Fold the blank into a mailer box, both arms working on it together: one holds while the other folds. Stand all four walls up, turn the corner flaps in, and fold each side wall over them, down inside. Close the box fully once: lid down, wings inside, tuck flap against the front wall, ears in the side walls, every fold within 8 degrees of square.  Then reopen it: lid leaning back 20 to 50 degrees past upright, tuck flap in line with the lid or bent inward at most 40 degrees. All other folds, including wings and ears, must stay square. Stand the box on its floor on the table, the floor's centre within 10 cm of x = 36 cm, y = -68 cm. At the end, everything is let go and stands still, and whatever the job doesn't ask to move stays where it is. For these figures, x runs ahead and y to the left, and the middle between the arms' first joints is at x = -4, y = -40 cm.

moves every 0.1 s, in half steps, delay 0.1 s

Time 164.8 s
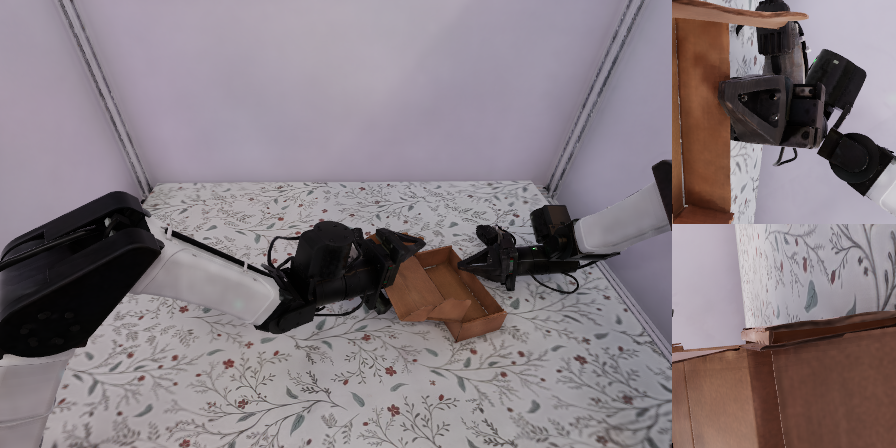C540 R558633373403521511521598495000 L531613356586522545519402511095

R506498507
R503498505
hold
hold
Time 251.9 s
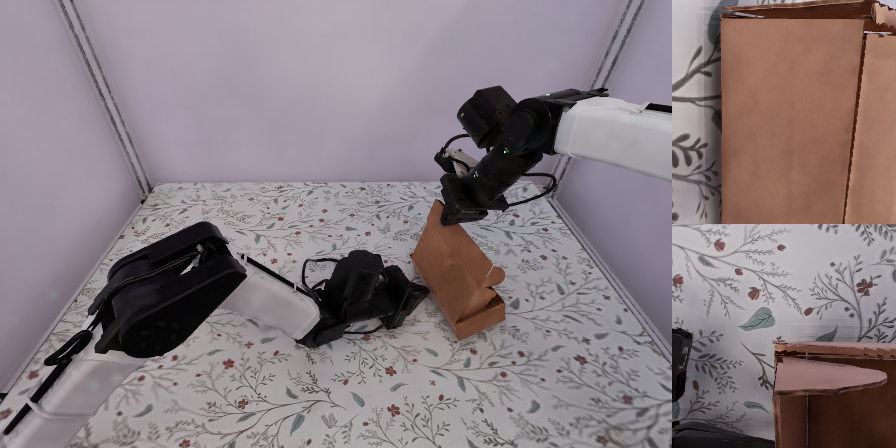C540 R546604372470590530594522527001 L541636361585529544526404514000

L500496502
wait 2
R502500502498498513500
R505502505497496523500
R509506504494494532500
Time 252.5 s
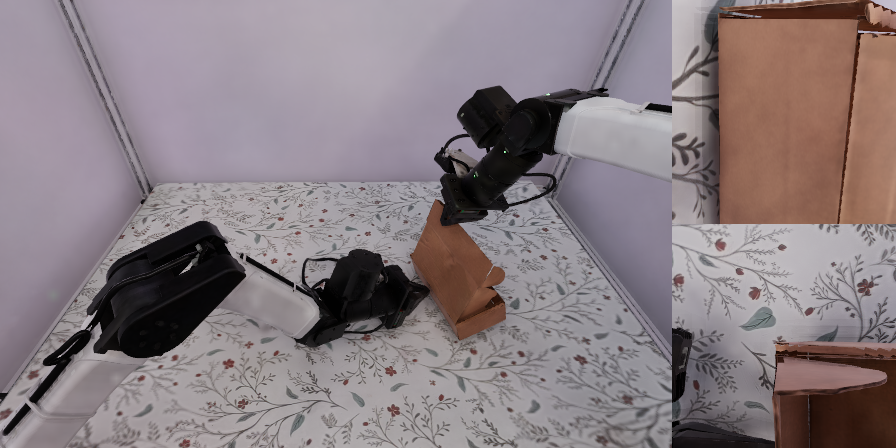C540 R545604372467590530593525527001 L541635361585529543526404514000

R520508506493496534500
R519506504493496536500
R515504501495494536500
R510504498496494531500
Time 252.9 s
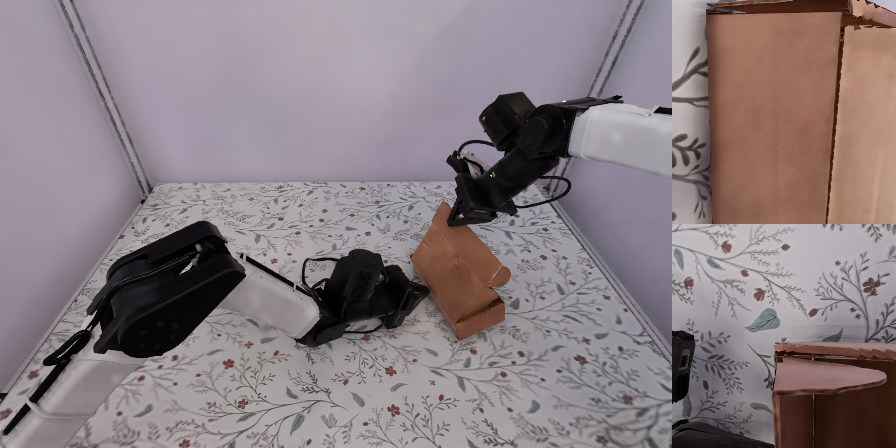C540 R550607374457587526589537525001 L541636361585530544526404514000

R507502496497496527500
R505500495499496523500
R503500495500496518500
R501502494500498512500 L502496500
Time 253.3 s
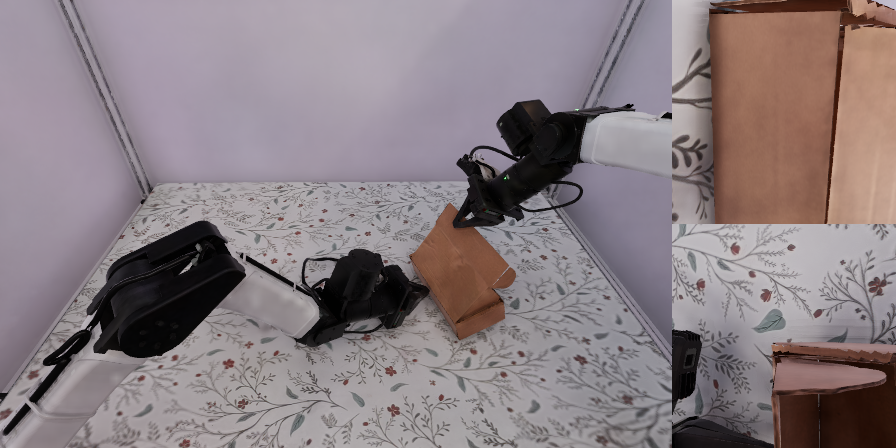C540 R553608375448582523585547524001 L541636361585530544526405514000

R501506494500500508500
R496506491499500506500
R496508489
R496508489
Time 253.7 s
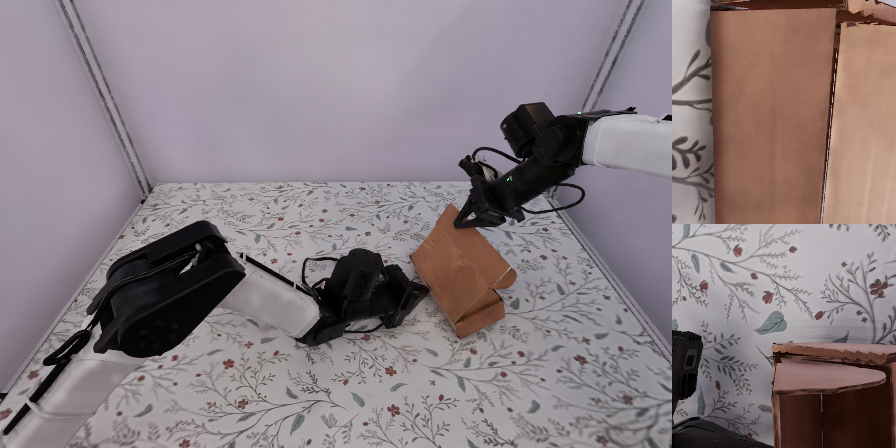C540 R553609375447581524584548525001 L541636361585530544526405514000

R496506489
R498504488 L502496500
R497504486 L502496500
R498502488 L502496500
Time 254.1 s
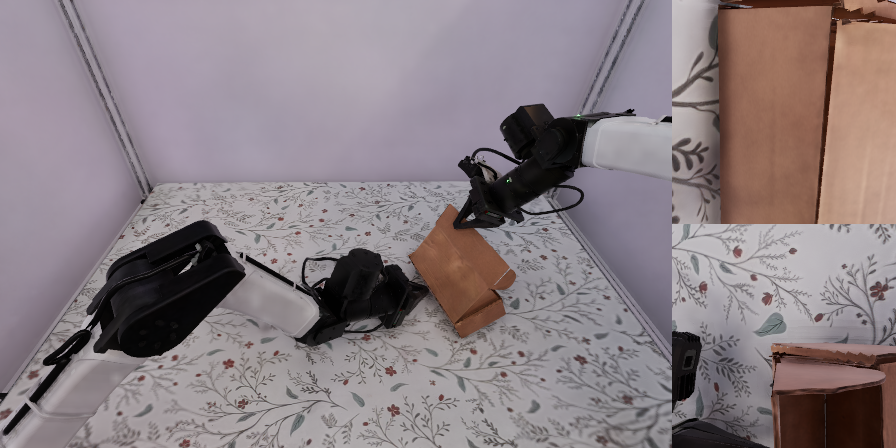C540 R553609376446581524584548525001 L541636361585530544526405514000

R497502486 L502496500
R498502488 L502496500
R498500488 L502494500
R498500490 L502494500
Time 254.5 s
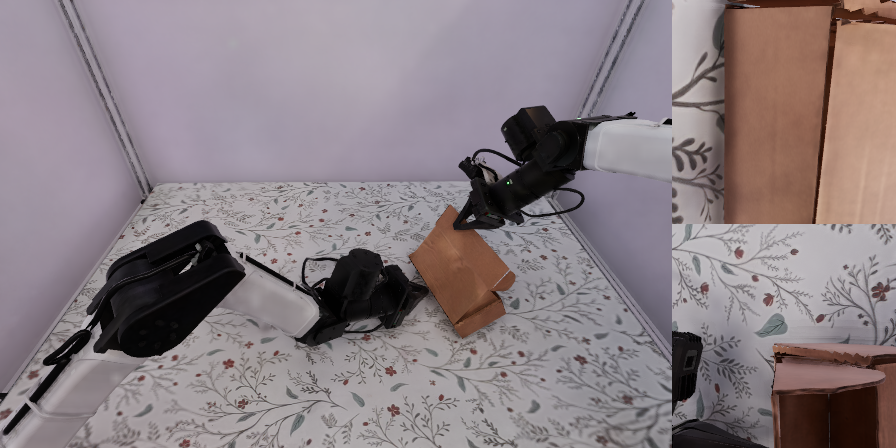C540 R553610375446580525584549525001 L541636361585530544527405515000

R498500490 L502494500
R498502492 L502494500
R500502492 L502496500
R501502494 L502496500
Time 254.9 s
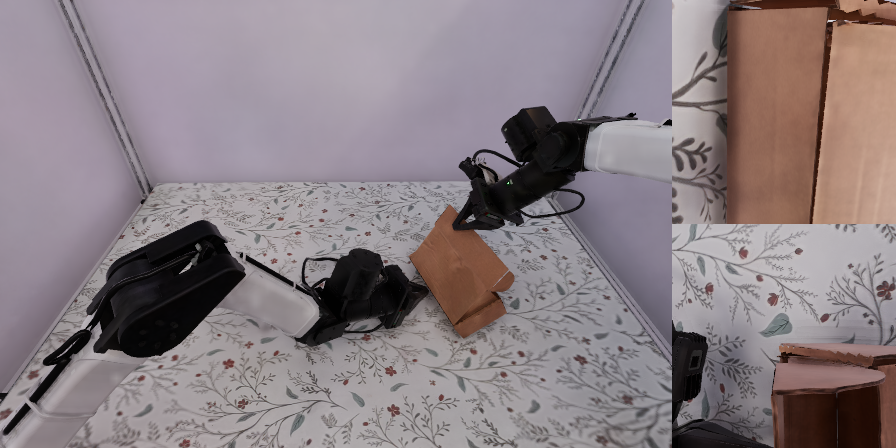C540 R552609375445580524583550525001 L541636361585530544527405515000

R503502493 L502494500
R501502494 L502496502
R503502493 L500496502
R501502496 L500496502
R503502495
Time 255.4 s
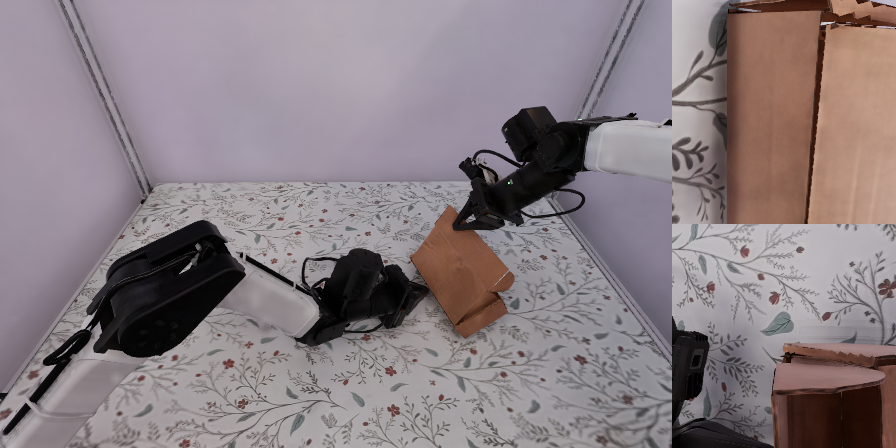C540 R552609375445580524583550524001 L541635361585530544526404514000

R502502498
L498506500
L498506500
L498506500
L498506500
L498506500
L498506500
R504494499497496507500 L500506500
R506488499497494517500 L500506500
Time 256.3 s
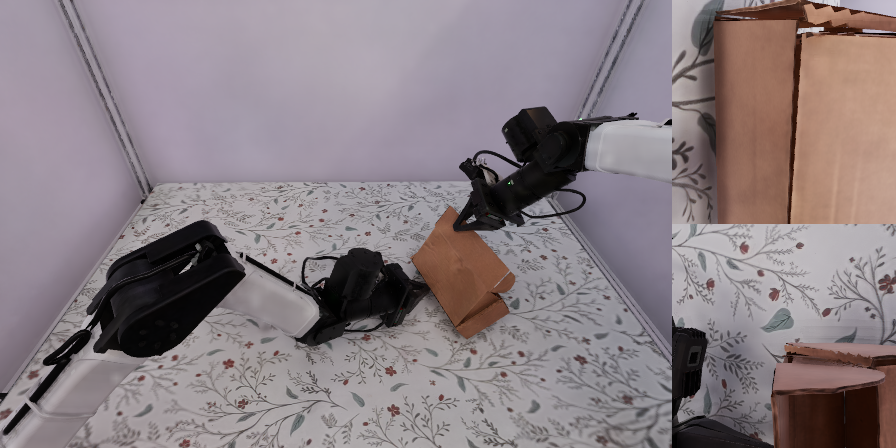C540 R552609374444580523583551524001 L541635361585528544525404513000

R515486503495494527500 L498506500
R521486512497494535500 L498506500
R525494521500494541500 L496512499
R526502527501492545500 L495514497
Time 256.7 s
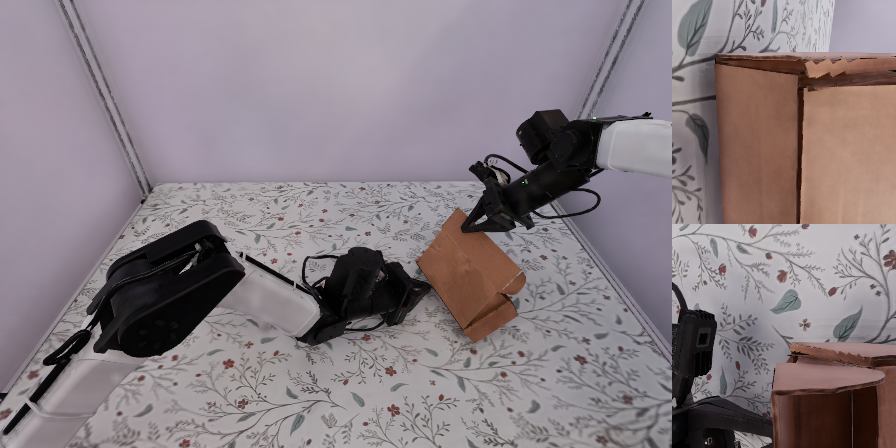C540 R557608373436574518576562519001 L542634361586527544524404513000

R526514529499492545500 L495506497
R524518530501492547500 L495500497
R526520529501492547500 L495494497
R526520527504494548500 L495486497497500505500
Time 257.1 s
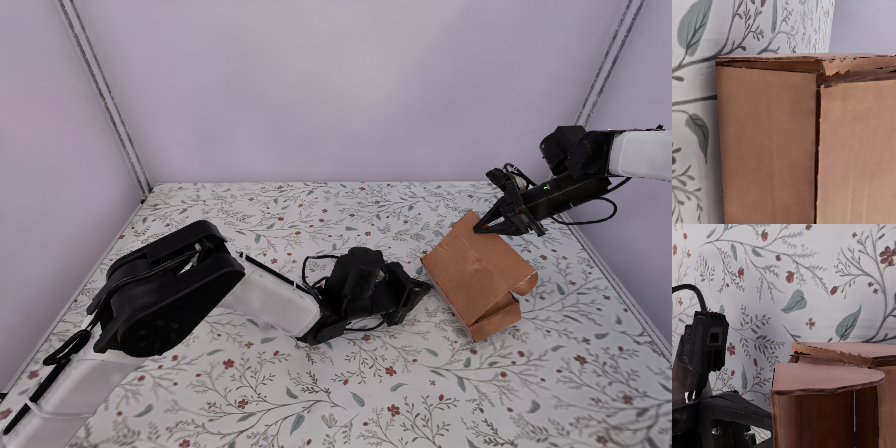C540 R563611374424564515565574514001 L542633361586527544524404513000

R524522528505494546500 L498484498495498505500
R524524526505494542500 L502488500495498507500
R513516522508494531500 L502498500495498507500
R511514522509496525500 L505504503495498507500
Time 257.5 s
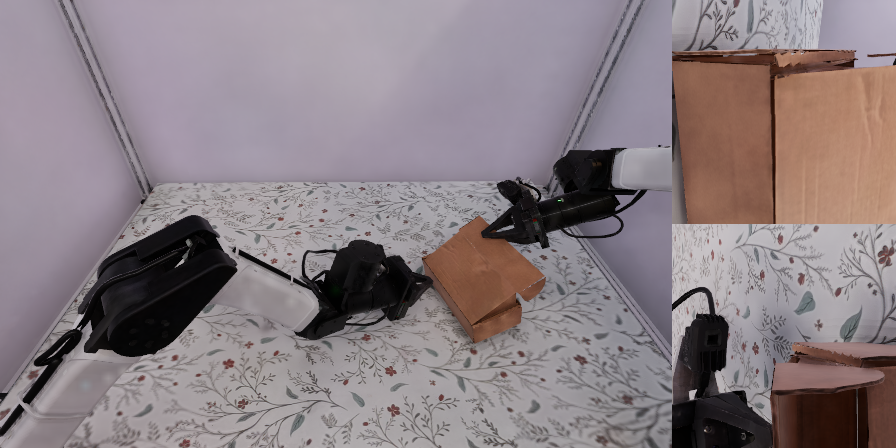C540 R568617376413548511549587509001 L542629362586527544524404512000

R509508525511496522500 L507508503495500505500
R512506526510498520500 L509508502495500505500
R512506528509500516500 L513510502495500505500
R509502525512500510500 L515520501495500507500
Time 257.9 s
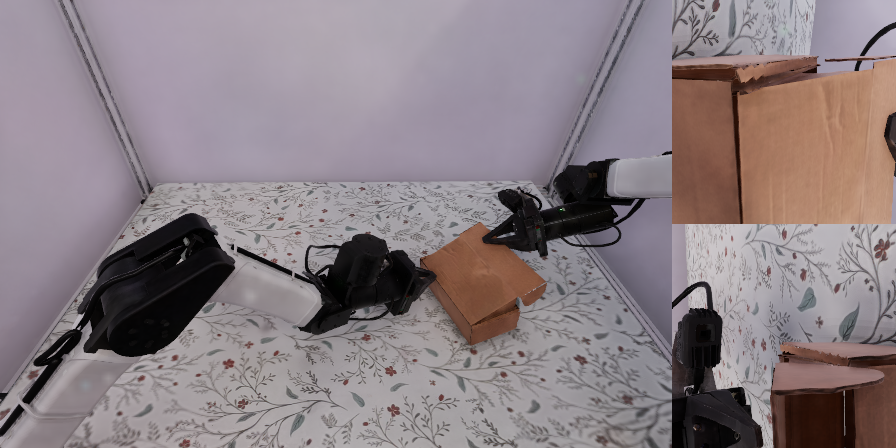C540 R569620376410542510543590506001 L544626363586526544523403512000

R505494524514500507500 L512528500493500507500
R503492524515498505500 L512536498493500507500
R503492524513500505500 L513548495492500510500
R503492524513500505500 L513556495492500510500
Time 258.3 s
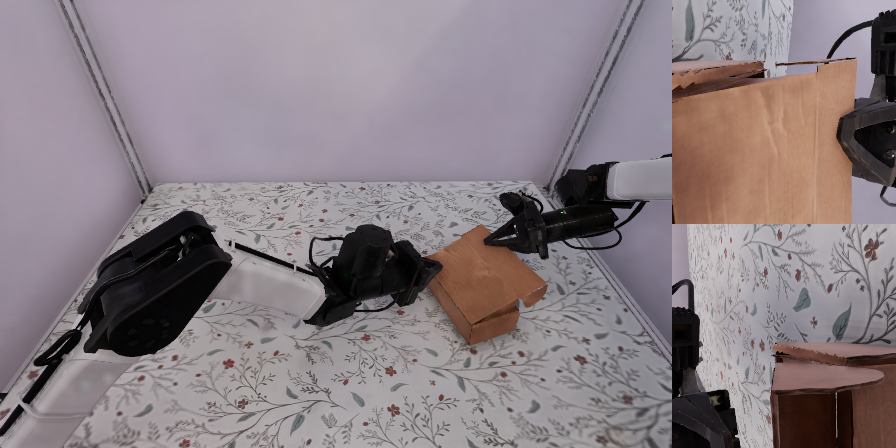C540 R570620376410542510543590506001 L546621364586523545520403510000

R503492524513500505500 L511562494492500512500
R503492524514500507500 L505574493491500514500
R502494522513500505500 L499582494489500515500
R502496520511500504500 L497582495489500515500
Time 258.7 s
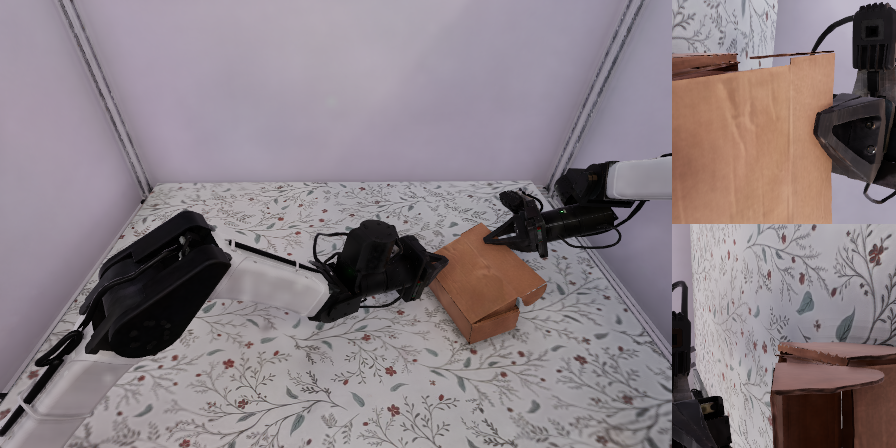C540 R570620378409540511541591508001 L548619364587521545519402509000

R502498512509500502500 L499578494489500515500
R502496508506500501500 L499576494489500515500
L497570495490500512500
L497548495492500510500
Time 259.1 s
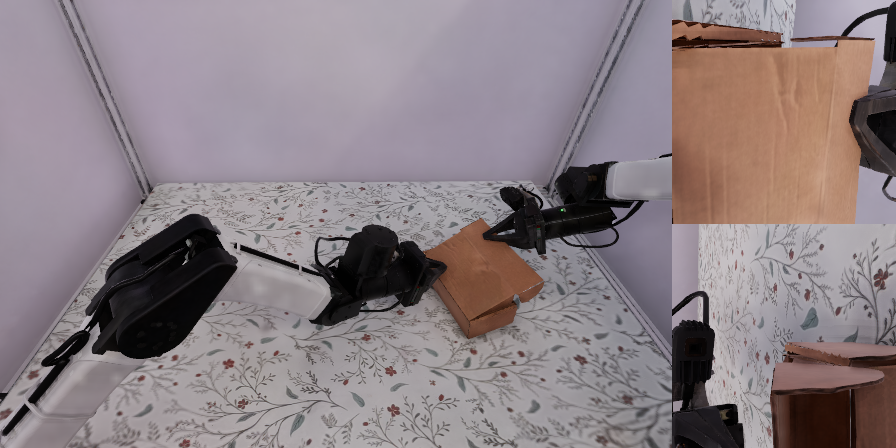C540 R570619379409539513540591512001 L548625364586525544522403511000

L499518496
L500496498
L502488500
L500488500
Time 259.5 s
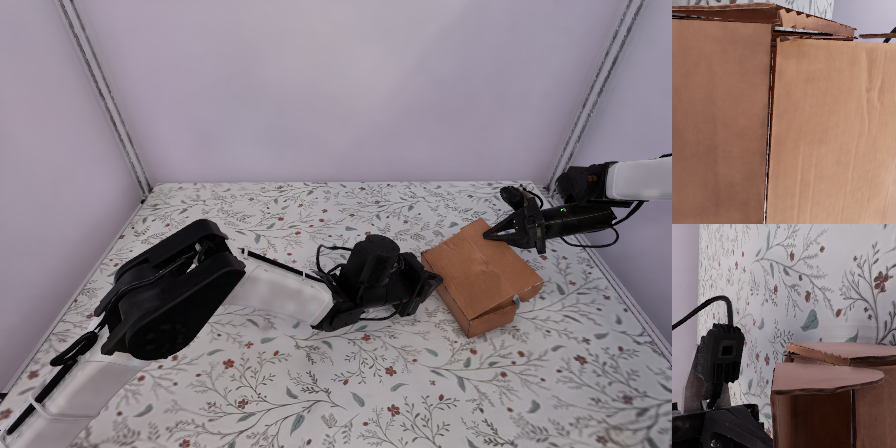C540 R570619380409539513540591512001 L547631364585530543526405515000

L500488500
L500488500
L500488500
L500488500
L500488500
L500490500
L500490500
L500490500
L500490500
L500490500
L500490500
L500490500
L500490500
L504494501
L509498502
L509502502
L509506504502500498500
L509510504
L509516504
L507518505
L507522505
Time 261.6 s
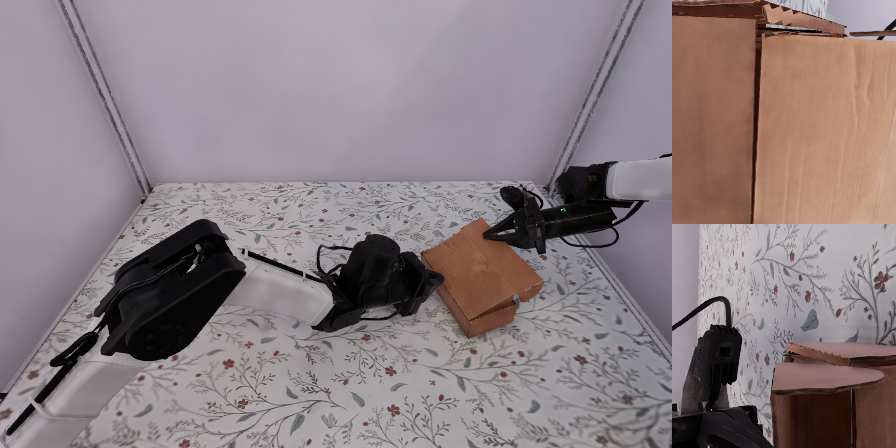C540 R570619380409539513540591512001 L548629363585529544525404514000

L505524505
L505526505
L505526503
L505528503
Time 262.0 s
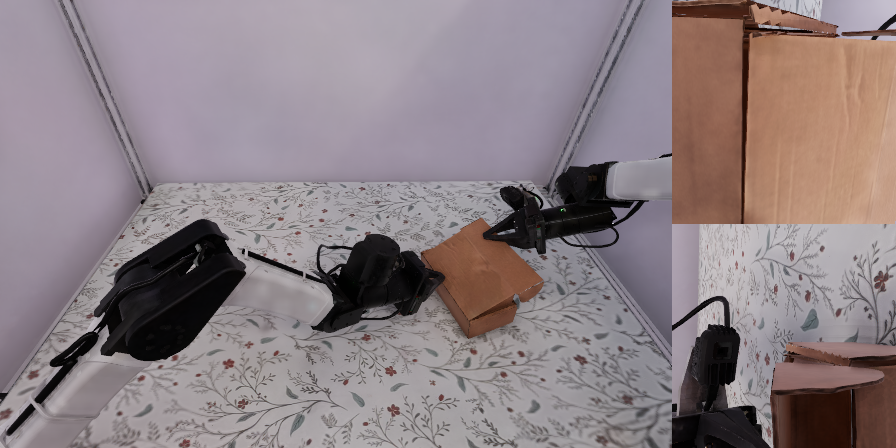C540 R570619380409539513540591512001 L548629364586528544524404513000

L505528503
L502532502
L500528500
L498516498
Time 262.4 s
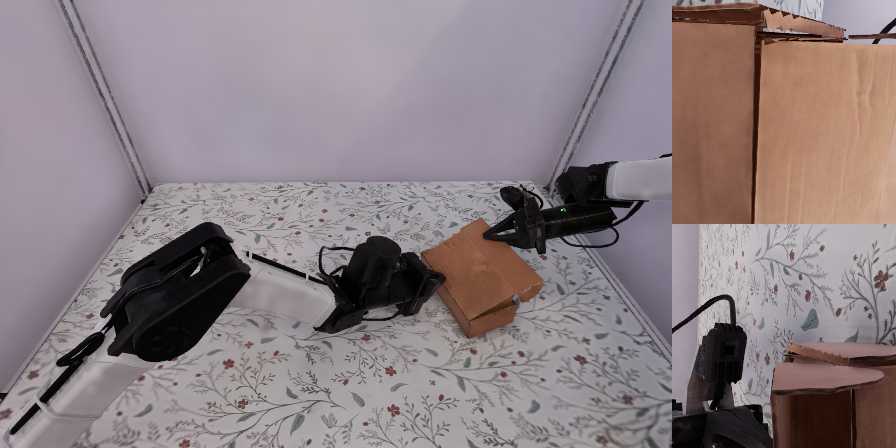C540 R570619380409539513540591512001 L549631364586527544524404513000

L498510498
L498510498
L498510498
L498508498
L498508498
L498508498
L498508498
L498508498
L498508498
L498508498
L498508498
L498508498
L498508498
L498508498
L498508500
L498508500
L498508498
R500502498500500498500 L500512500
R500502498499500494500 L502518500
R502500500500500492500 L504518501
R504498501500500490500 L507518503
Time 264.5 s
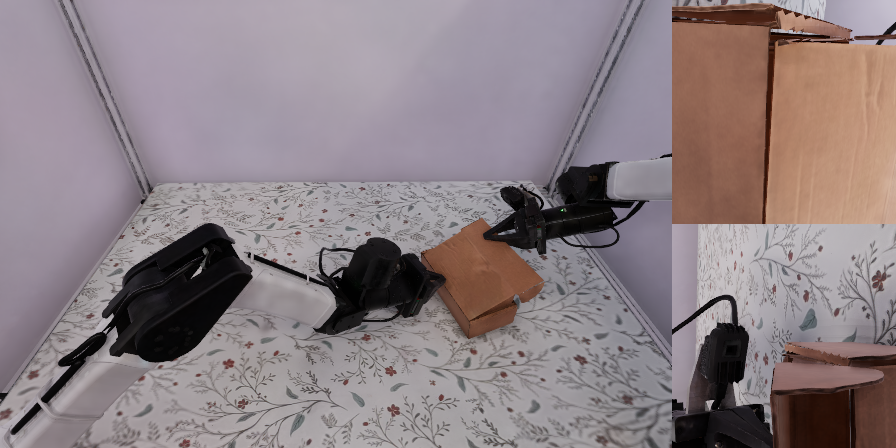C540 R570620380409539513541590512001 L549631364586527544524404513000

R504494501501502485500 L509518502
R504490501503502483500 L509516502
R496484501503502475500 L507516503
R489480498504502469500 L504516501
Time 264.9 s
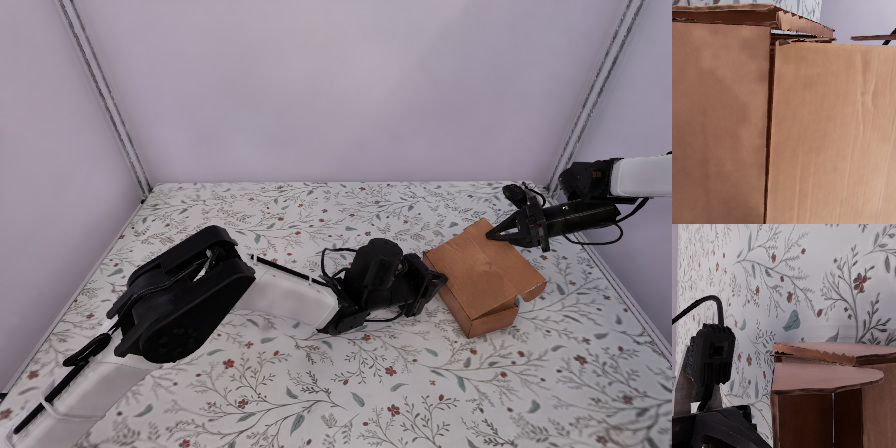C540 R572619380413547515549586514001 L550631364586526544523403512000

R481476496505502464500 L502516502497498505500
R478474494506504460500 L500518502497498505500
R476476493506504460500 L500516502497500505500
R476482493506504458500 L500516502497500507500
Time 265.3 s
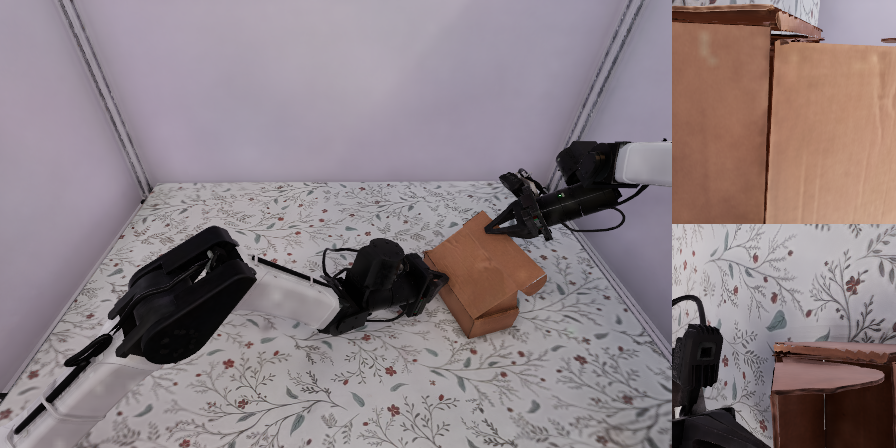C540 R569615379421559517562577518001 L550631365586526544522403512000

R474486493506504460500 L500516500497500507500
R474492493505504462500 L498516500497500505500
R478496494502504471500 L498514500
R479500496500502480500 L496514501
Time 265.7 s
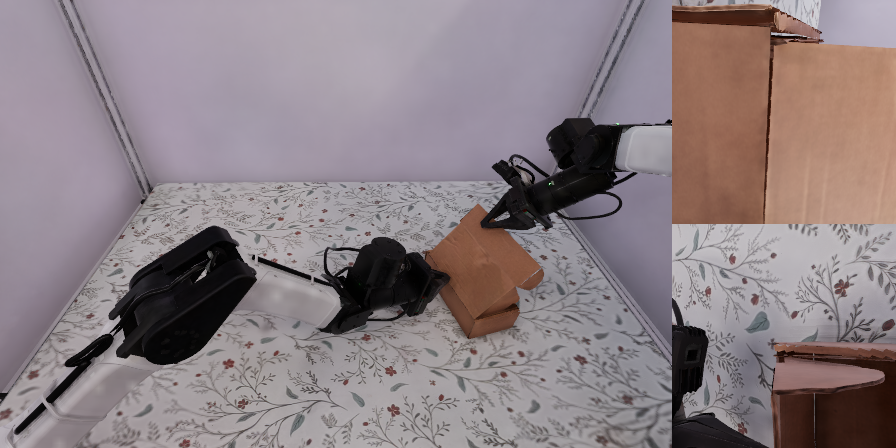C540 R566610378435573523576561521001 L551631365586526544523403513000

R479502496499500486500 L496514501
R479502496498498488500 L496514501
R474500495498498490500 L496512501
R470496494498496492500 L496512501
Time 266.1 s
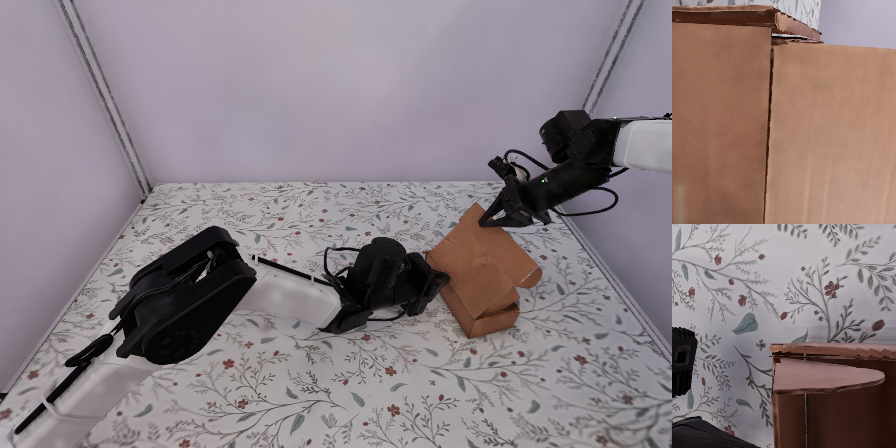C540 R565609377441577524580555522001 L551631365586526544523403513000

R470496494499496494500 L498512498
R473498495 L496512501
R477502497 L496512501
R481504498 L496512501
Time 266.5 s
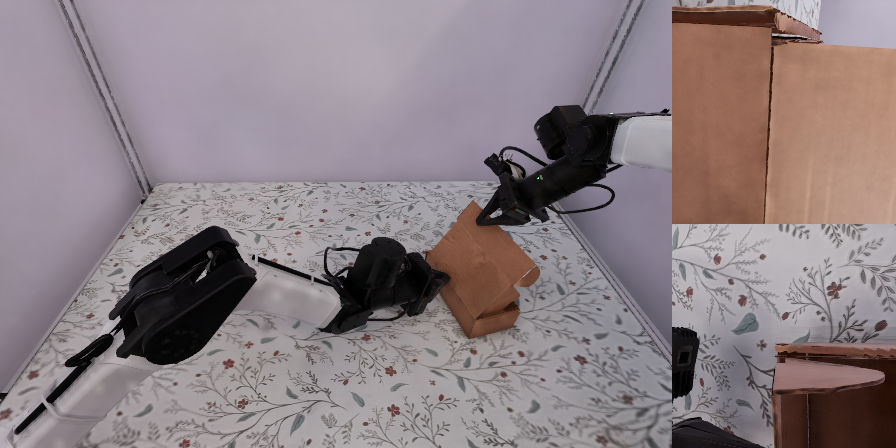C540 R564608377443578525582553523001 L551631365586526544523403513000

R481504498 L496512501
R481504498 L496512501
R483506497 L498512498
R489508498 L498512498
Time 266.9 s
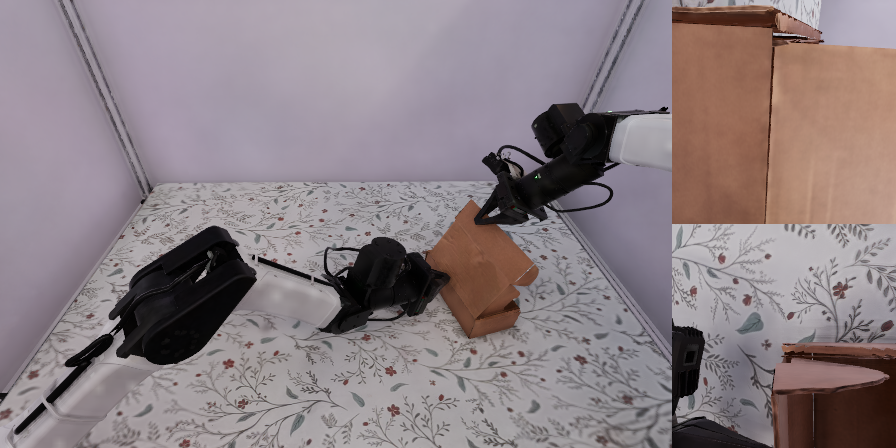C540 R562607377442578524582553524001 L551631365586526544523404513000

R496512501 L498510500
R498514500 L498510500
R498514500 L498508498
R500514502 L498508498
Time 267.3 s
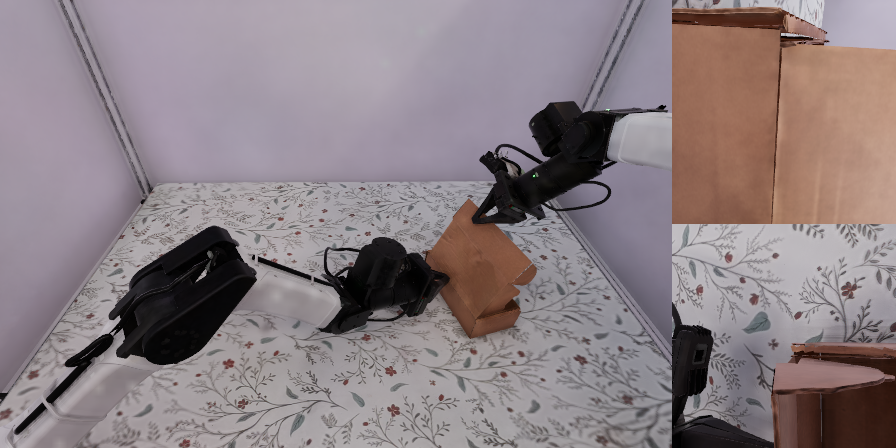C540 R561607377442578524581553524001 L551631365585527544524404513000

R500514500 L498508498
R498512498499502486500 L498508500
R495512497502506471500 L498508498
R489508494504506460500 L498508500
R486506493507508456500 L498506500
R493508493507510454500 L500492500
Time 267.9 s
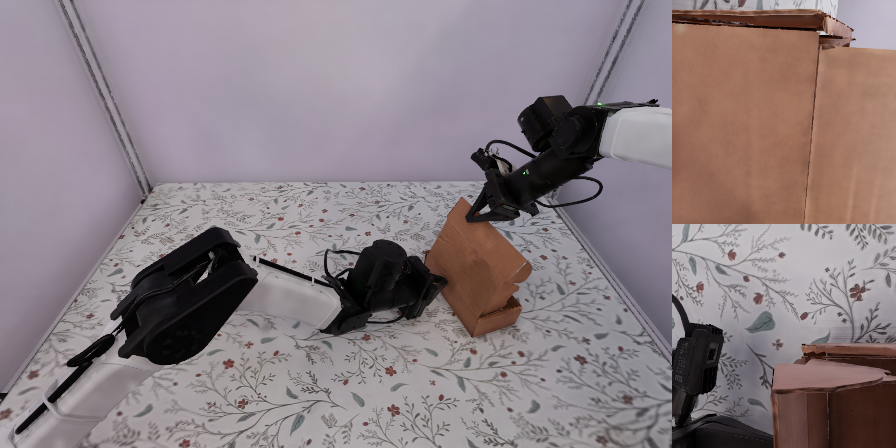C540 R557605376447581524584546528001 L550635364584531544527405515000

R507510496508514451500 L505466503506500491500
R516504499508518451500 L509442504509500486500
R517496503511518453500 L511440506509500486500
R513490505514518456500 L509444504509500486500
